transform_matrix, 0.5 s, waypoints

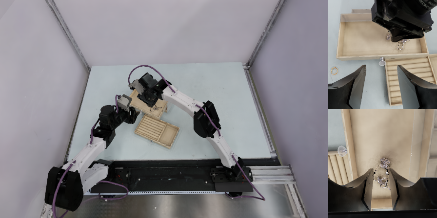R 377 108 113, 33 42 -85, 87 -48 10, 26. L 306 185 158, 81 -50 -32, -52 -85 1, 52. Camera -177 4 972, 51 2 -86, -1 -100 -3
right matrix: 0.369 0.869 0.329 0.377 0.768 -0.484 0.419 0.108 0.524 0.098 -0.846 0.113; gripper: 0.026
left matrix: 0.279 -0.519 0.808 0.306 -0.157 -0.855 -0.495 0.185 0.947 0.012 -0.320 0.158; gripper: 0.052

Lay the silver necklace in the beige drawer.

right matrix: 0.352 0.871 0.343 0.380 0.741 -0.484 0.466 0.117 0.572 0.090 -0.816 0.111; gripper: 0.000
left matrix: 0.279 -0.519 0.808 0.306 -0.156 -0.855 -0.495 0.184 0.947 0.012 -0.320 0.158
